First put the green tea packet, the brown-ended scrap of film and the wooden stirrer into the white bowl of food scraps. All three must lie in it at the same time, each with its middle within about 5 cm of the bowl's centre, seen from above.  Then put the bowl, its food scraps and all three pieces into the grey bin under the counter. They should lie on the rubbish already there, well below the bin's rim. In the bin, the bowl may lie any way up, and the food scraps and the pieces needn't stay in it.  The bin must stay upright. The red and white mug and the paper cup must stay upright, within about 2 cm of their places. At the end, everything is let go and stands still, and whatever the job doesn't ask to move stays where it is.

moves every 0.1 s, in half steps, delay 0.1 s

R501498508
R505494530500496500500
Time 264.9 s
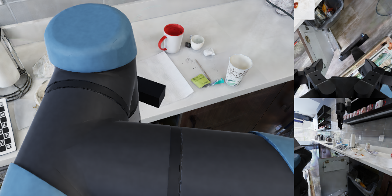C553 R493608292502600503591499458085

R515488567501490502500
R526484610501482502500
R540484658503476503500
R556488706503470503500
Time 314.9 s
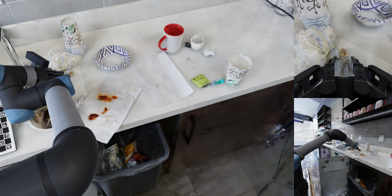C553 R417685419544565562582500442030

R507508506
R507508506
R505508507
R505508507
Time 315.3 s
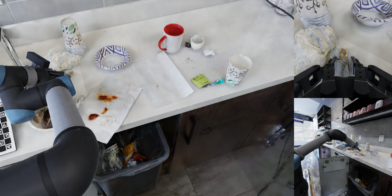C553 R418686420544565562582500442030

R504508505
R504508505
R505508502
R505506502
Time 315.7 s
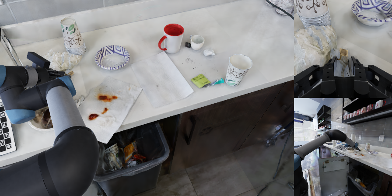C553 R418686420544565563582500442030

R505506502
R505508502
R505508502
R504508500
R504506500
R504506500
R504508500
R504508500
R504506500
R504506500
R504506500
R504504500
R504502500
R504502500
R504502500
R504502500
R504502500
R504502500500502500470
R505502502500502500470
R505502502500502500470
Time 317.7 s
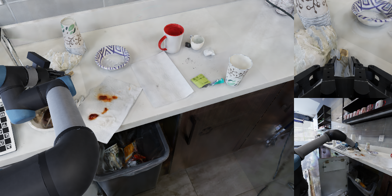C553 R418686420544564563582500442030

R504502500
R503492497499500498481
R503480490499500498482
R501470487499500498483
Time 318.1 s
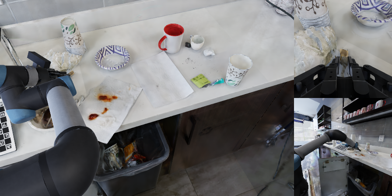C553 R418686420544564562581500442017

R502460482500500500484
R500454483
R498452477
R497452471500496500490
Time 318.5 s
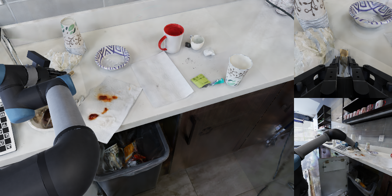C553 R419683419545565562581499442016

R496452467
R496452463502494499490
R496452461503494501490
R497452458503492501490
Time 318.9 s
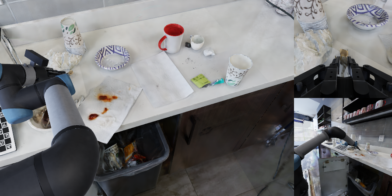C553 R419679415544565562582499443016

R496452461503492501490
R497456458503492501490
R496458457503492501490
R497460454503494501490
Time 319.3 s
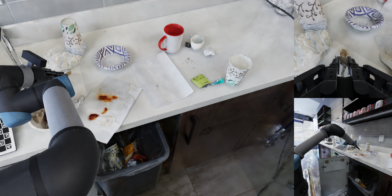C553 R420676410543565563583499445016

R497462454503494501490
R496462452503492501490
R498462451501492502490
R498462451501492502490
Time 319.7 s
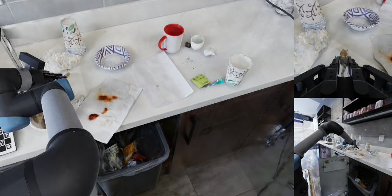C553 R420673405541565564585499447016

R497466458501494502490
R497470458503494501490
R499476458503492501490
R499478453503492501490
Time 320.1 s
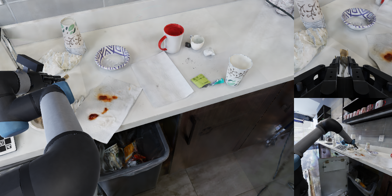C553 R421671400540565565586499449016

R498480451503490501490
R499480449503490501490
R499480449503490501490
R499482447503490501490
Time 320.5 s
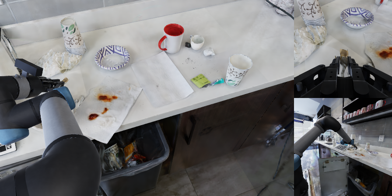C553 R421670395537565567588499452016

R498482456503492501490
R498484456503492501490
R500484455501492502490
R499484453501492502490
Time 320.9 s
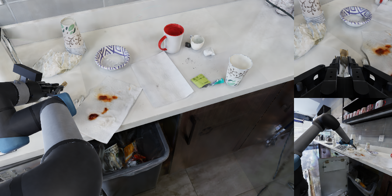C553 R422670390535565568589499455016

R499484449501490502490
R499484449503490501490
R501486446503490501490
R501486446503490501490
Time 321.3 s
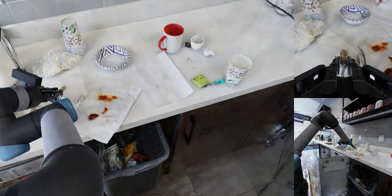C553 R423670384533565569591499458016

R499486458503492501490
R499488458503492501490
R499490458503492501490
R500492455503492501490
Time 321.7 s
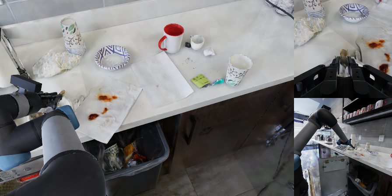C553 R423670379531565570592499460016

R499492460503492501490
R499496460501494502490
R499500458
R500500466
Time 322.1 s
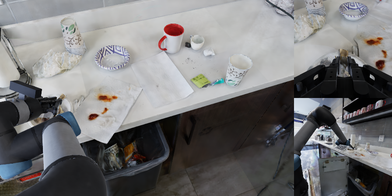C553 R424671374529565571593499463016

R500506466
R500510466
R497508471
R499510470
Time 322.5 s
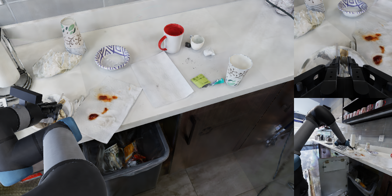C553 R424673371528565570593499463016

R498514468
R499508475
R496504480
R497496486
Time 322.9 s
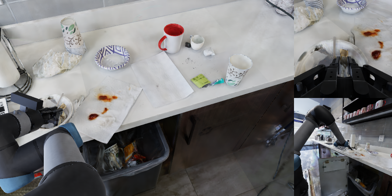C553 R425676368528565570593500463016

R496494491502500499514
R495492493502500499513
R496492495502500499513
R496494495502498499513
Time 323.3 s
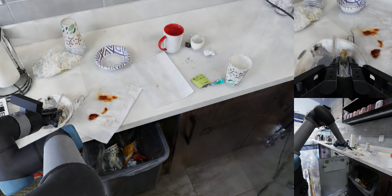C553 R424676367529565571593500463019

R496482495500498500510
R496470495
R498460494
R499464496
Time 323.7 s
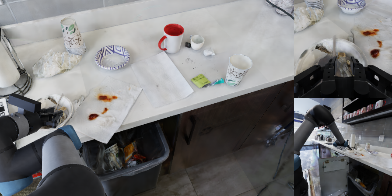C553 R424674366528565571593499463029

R498460494501500502540
R496458495501500502540
R496454495501500502540
R496458495501500502540
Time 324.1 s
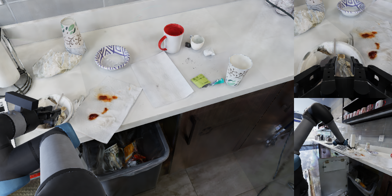C553 R424669365528565571593499464041

R496456495501500502540
R496454495502500499524
R496452495502500499511
R497460497502500499511
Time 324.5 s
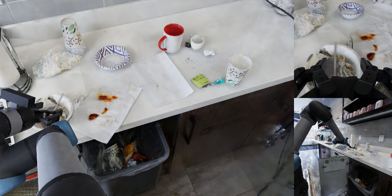C553 R423664364528565571593500464077

R497470499
R498480501
R499488503
R499492503
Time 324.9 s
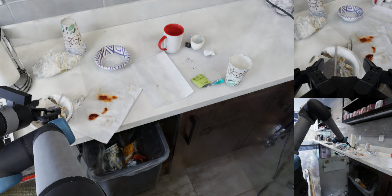C553 R423661363528564571593499464080

R500496504
hold
hold
R501504502
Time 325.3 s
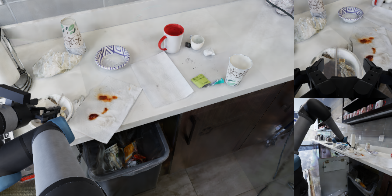C553 R423660364528564572593500464080

R500506500
R502506499
R502506499
R502506499
R502506499
R502506499
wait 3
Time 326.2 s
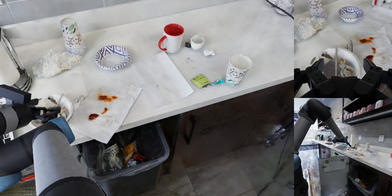C553 R423661364528564572593500464080

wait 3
R504500509498502501500
R522506534492504501500
R550514573486508501500
R589526618475514503500
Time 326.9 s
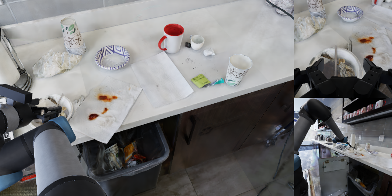C553 R424662366529565570593499463080

R633536659465520505500
R684544690458526508500
R657534656464520507500
R697538664459524512500
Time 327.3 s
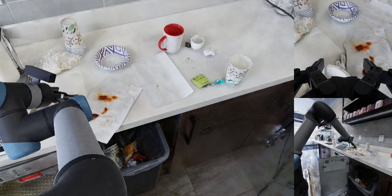C553 R441666385533575557589495456080

R738540665457528517500
R699530631465524516500
R745532632461528522500
R686522593470522518500
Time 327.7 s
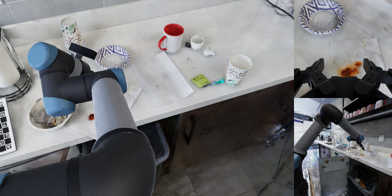C553 R465671403533585541585493448080

R735524595466528524500
R781524588462532530500
R734518568470528527500
R771516556467532532500
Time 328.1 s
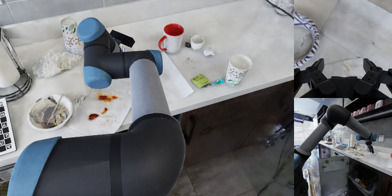C553 R494674414528593524579493439080

R700510534477524524500
R730508524477528530500
R751504512477532535500
R703502505483526528500
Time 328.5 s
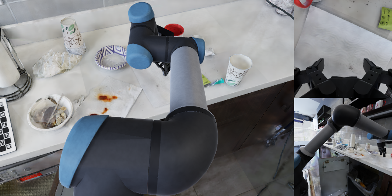C553 R521675418518598512572495431080

R714498494482528531500
R702496484486526529500
R685494479487524527500
R649494481490520523500
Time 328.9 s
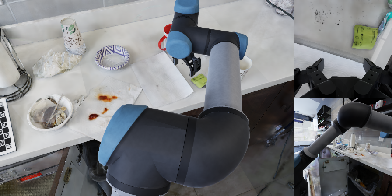C553 R547675418507600503564498423080

R601496484493514516500
R558496490497508510500
R530498495498504505500
R514498499
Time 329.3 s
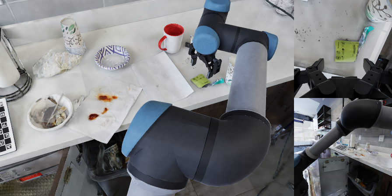C553 R559675416500600500560500420080

R506498500
hold
hold
hold
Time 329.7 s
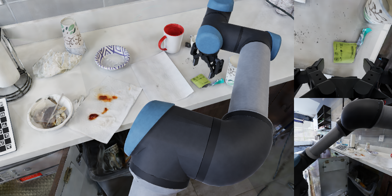C553 R560675416500600500560500420080

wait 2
R503512501
R504524500
R507532502
R509540501500502500500
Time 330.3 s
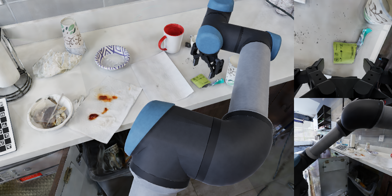C553 R560676416500600500560500420080

R509546501
R509548501
R506552500
R506552498
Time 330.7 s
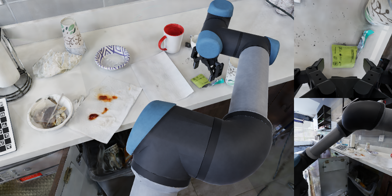C553 R561681416500600500559500419080

R504544499
R502536499
R502530499
R499522498
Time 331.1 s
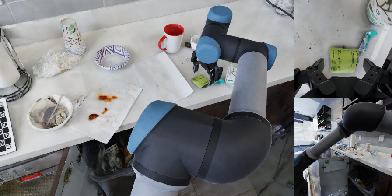C553 R561686416500600500559500419080

R499516498
R499510498
R499508498
R499506498500502500460
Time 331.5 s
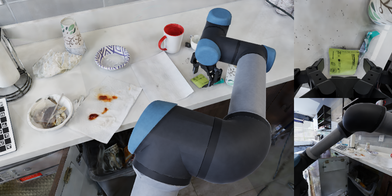C553 R561687416500600500559500419080

R500504500500502500460
R500504500500502500460
hold
R500500500500500500460
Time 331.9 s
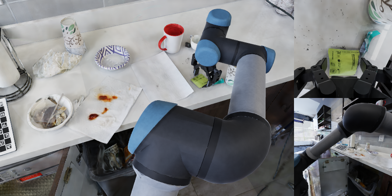C553 R561688416500600500558500419054

R500500500500500500460
R499500498500498500460
R497500499500498500460
R490488497500498500469
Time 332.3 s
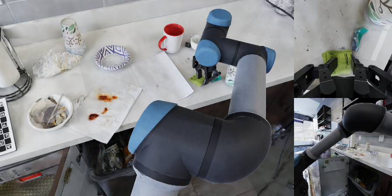C553 R562688416500600500558500419018

R485476495500500500482
R479462491500500500495
R476450492
R476442492
